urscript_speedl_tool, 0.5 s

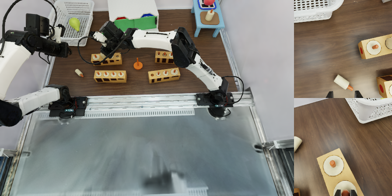R -249 642 559, -69 66 28, 38 0 93, 9. L -403 575 496, 7 85 52, 99 0 -14, 23. Camera 746, 0 92 39, 100 0 0

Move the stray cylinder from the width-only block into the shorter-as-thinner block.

speedl(in_tool([-0.006, -0.001, 0.005, 0.00, 0.00, 0.00]), a=5) # right
rq_move(255) # right
speedl(in_tool([0.000, 0.000, 0.000, 0.00, 0.00, 0.00]), a=5) # left
rq_move(187) # left
